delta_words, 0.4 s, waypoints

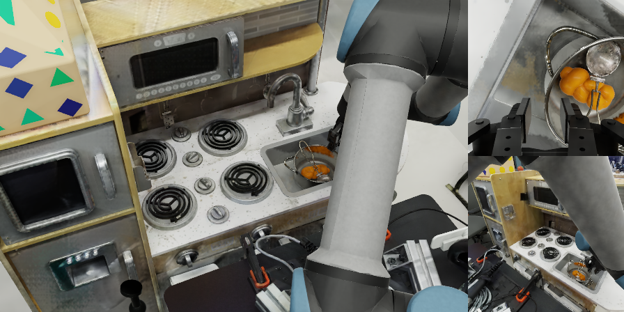R 268 1032 971, -20 98 -1, -62 -14 -77, 26. Camera 1121, 0 75 67, 100 0 0

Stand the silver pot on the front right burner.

R left 8 down 35 tipaway 0 open 1
